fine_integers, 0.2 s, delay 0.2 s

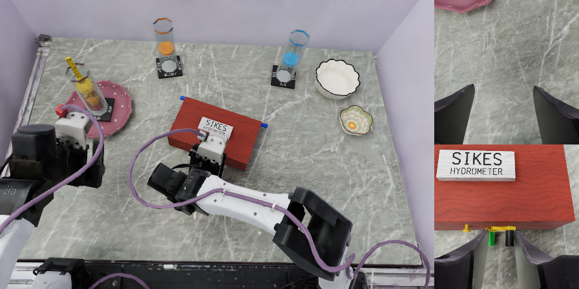R 308 -13 72, 84 -34 -42, -35 -94 6, 29. L 252 283 155, 63 -12 -76, -18 -98 0, 69. Camera 11 12 851, 40 -4 -92, 1 -100 5
30850,-1321,7195,24346,-3949,15316,2929,25218,28341,15488,28821,-2690,10536,6950

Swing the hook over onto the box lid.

31993,1916,8214,24627,-4478,15673,2890,25214,28315,15487,28808,-2664,10557,6976
